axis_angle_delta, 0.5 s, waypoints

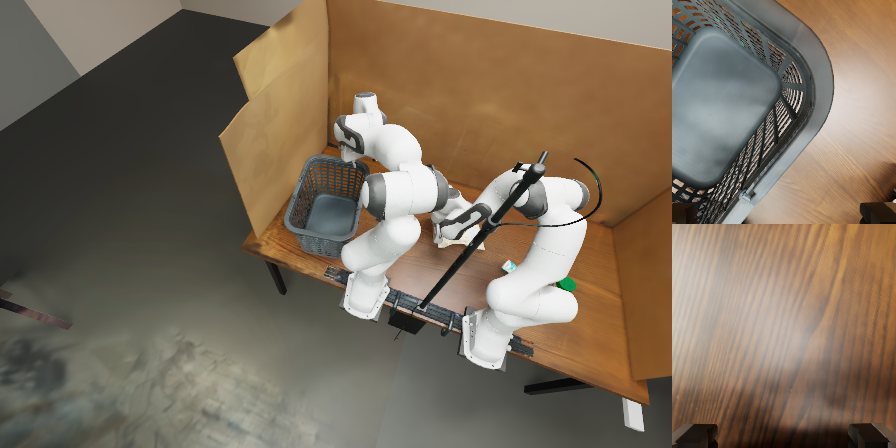R 382 40 44, 0 -3 -100, 97 24 -1, 62. L 370 420 379, -13 -13 -98, 70 -71 0, 77. Camera -515 193 1300, 50 20 -84, 37 -93 0

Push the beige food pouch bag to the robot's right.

right position: 0.4 0.6 -2.4; rotation: 0.94 -0.04 -0.33 1.8; gripper: 6.2
left position: 0.0 0.0 0.0; gripper: 7.8
